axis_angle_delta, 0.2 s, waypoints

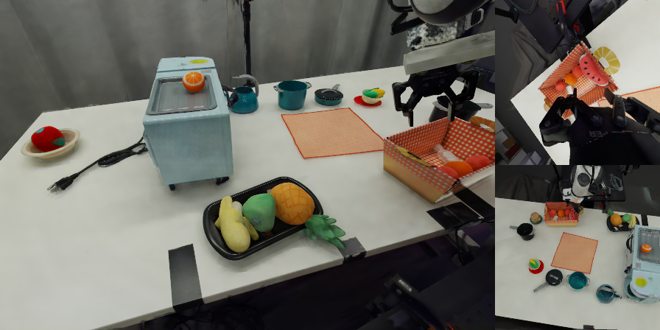R 421 -176 161, -24 -21 -95, 63 71 -32, 69. Camera 139 386 437, 72 -30 -63, -40 -91 -3

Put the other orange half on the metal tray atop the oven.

position: -3.0 -4.9 -0.9; rotation: -0.51 -0.24 0.82 3.3; gripper: 6.9
